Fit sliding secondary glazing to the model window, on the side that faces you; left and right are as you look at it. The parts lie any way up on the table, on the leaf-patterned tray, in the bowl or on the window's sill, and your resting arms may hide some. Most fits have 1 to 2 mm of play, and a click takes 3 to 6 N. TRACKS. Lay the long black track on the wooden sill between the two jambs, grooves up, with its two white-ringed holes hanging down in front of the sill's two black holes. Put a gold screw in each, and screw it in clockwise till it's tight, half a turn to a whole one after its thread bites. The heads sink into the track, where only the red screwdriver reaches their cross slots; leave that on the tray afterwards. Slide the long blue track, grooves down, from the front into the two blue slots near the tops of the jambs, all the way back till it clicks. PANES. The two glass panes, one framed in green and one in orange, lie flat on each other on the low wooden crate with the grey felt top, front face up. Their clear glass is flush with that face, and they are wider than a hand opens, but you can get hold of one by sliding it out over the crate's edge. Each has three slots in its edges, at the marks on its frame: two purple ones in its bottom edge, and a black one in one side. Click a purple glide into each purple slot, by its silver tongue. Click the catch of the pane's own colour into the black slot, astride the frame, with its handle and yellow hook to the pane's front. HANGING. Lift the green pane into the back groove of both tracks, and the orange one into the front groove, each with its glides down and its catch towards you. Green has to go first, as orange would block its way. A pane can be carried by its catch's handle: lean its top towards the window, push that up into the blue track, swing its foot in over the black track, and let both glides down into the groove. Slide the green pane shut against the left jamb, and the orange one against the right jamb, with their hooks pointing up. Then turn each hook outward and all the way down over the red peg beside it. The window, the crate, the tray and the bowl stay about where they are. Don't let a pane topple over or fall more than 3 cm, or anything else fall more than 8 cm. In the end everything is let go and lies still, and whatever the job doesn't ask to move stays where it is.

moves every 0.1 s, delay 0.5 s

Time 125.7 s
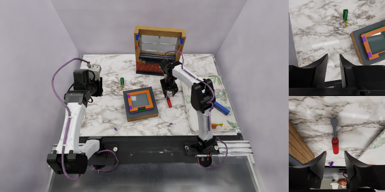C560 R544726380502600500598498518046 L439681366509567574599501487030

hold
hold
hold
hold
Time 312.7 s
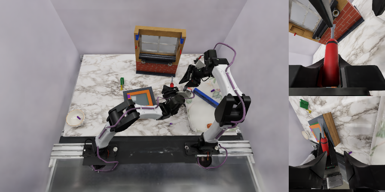C560 R560691380441577524577562486043 L538702383508511599562577486020

L512507500501501494490
L511507500501501494490
L510506501501501494490
L510507501501501494490
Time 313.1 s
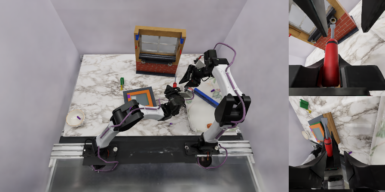C560 R560691380441577524577562486043 L543702385513506599571570487020

L508508500500501496490
L505507499
L503505499
L503505499
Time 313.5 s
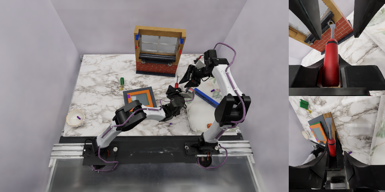C560 R560691380441577524577562486043 L547703385515502599575565488020

L502506499
L502506499
L501506499
L500506499
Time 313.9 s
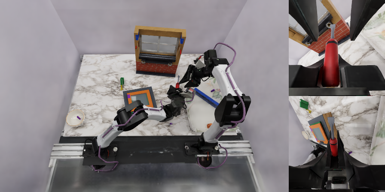C560 R560691380441577524577562486043 L549704385516500599577562487020

L499505499
L499504500
L499503500
hold
